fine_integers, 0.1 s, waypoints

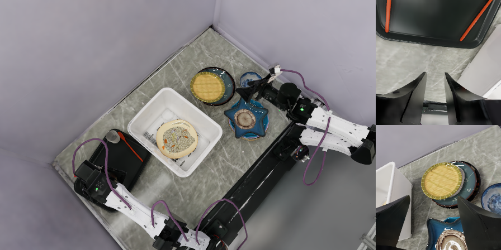R 326 -271 233, 98 -1 -19, -9 -91 -41, 86. L 432 367 185, 28 -3 -96, 42 -90 15, 32. Camera 188 232 1119, 21 -22 -95, -72 -69 0
32590,-27146,23345,-21811,4898,-18123,8580,43172,36687,18517,29425,6787,4091,3246

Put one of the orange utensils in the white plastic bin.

32595,-27151,23364,-21806,4901,-18129,8580,45523,45824,8517,30541,1991,5626,3210
